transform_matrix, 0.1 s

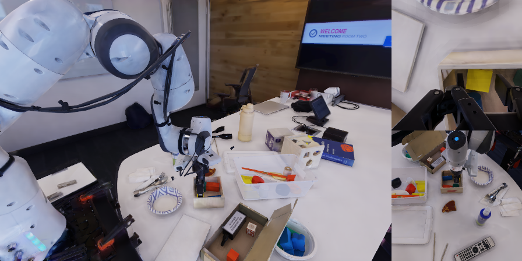R 532 -69 41, -15 -15 -98, 68 70 -21, 43. Camera 122 -526 670, 58 68 -46, 76 -65 -1
matrix: -0.714 0.683 -0.152 0.532 0.700 0.699 -0.148 -0.069 0.005 -0.212 -0.977 0.041; gripper: 0.043

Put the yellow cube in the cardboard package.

matrix: -0.707 0.690 -0.152 0.532 0.707 0.691 -0.149 -0.068 0.002 -0.212 -0.977 0.030; gripper: 0.044
